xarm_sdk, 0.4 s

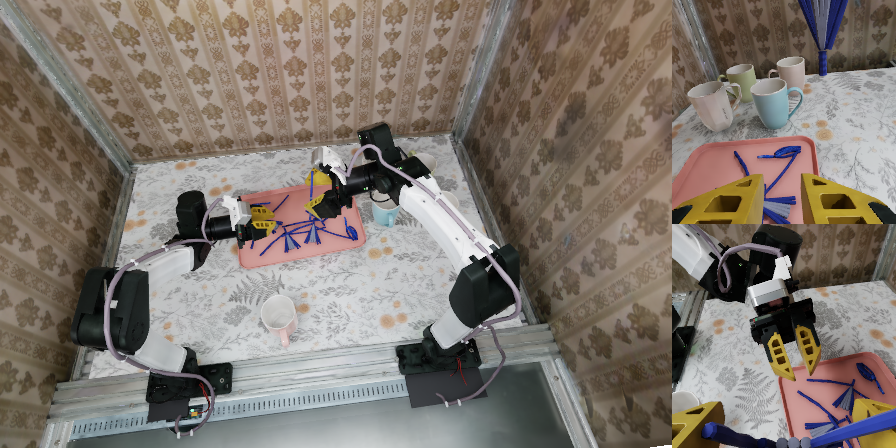R 300 -28 317, 7 93 -37, 100 -9 -4, 63. L 323 77 197, 17 -98 -13, -98 -16 -13, 16. Camera -192 -49 961, 54 -4 -84, -10 -100 -2
right.set_servo_cartesian([300.4, -28.5, 317.0, -173.4, -68.3, 78.8])
right.set_gripper_position(578)
left.set_servo_cartesian([322.6, 77.1, 197.3, -134.1, -79.5, -126.4])
left.set_gripper_position(149)

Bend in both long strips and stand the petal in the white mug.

right.set_servo_cartesian([356.0, -67.6, 300.1, -171.2, -65.0, 64.0])
right.set_gripper_position(538)
left.set_servo_cartesian([353.4, 82.6, 167.5, -150.8, -65.9, -114.2])
left.set_gripper_position(221)
